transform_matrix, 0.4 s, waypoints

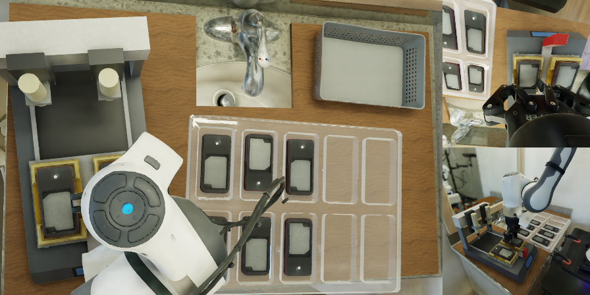R 412 219 95, 1 0 -100, -19 98 0, 54. Camera 435 236 868, 8 -23 -97, 6 -97 23
matrix: -0.981 -0.194 0.007 0.412 -0.194 0.981 -0.002 0.219 -0.006 -0.004 -1.000 0.095; gripper: 0.054

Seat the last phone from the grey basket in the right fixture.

matrix: -0.981 -0.193 0.000 0.413 -0.193 0.981 0.001 0.222 -0.001 0.001 -1.000 0.093; gripper: 0.014
